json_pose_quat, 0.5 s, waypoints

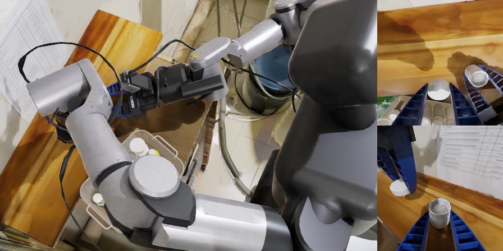R 525 65 21, 79 56 -24, 58 -82 1, 32. L 520 141 64, 13 -1 -99, -6 -100 1, 37. Camera 146 366 1112, 13 -30 -95, -91 -41 0
{"right": {"position": [0.525, 0.065, 0.021], "rotation": [0.183, -0.748, -0.242, -0.590], "gripper": 0.032}, "left": {"position": [0.520, 0.141, 0.064], "rotation": [0.005, 0.997, -0.032, 0.065], "gripper": 0.037}}

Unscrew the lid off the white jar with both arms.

{"right": {"position": [0.526, 0.063, 0.009], "rotation": [0.183, -0.751, -0.239, -0.588], "gripper": 0.000}, "left": {"position": [0.527, 0.148, 0.032], "rotation": [0.002, 0.997, -0.037, 0.069], "gripper": 0.000}}
